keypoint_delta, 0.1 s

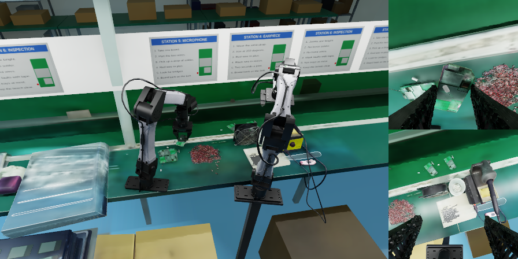R 361 599 911, 5 88 47, 99 1 -12, 94. L -64 843 962, -2 100 -3, 100 2 -3, 51. Camera 902, 0 63 78, 100 0 0

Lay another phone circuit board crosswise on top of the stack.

R500500500 L457498448488499532527503484
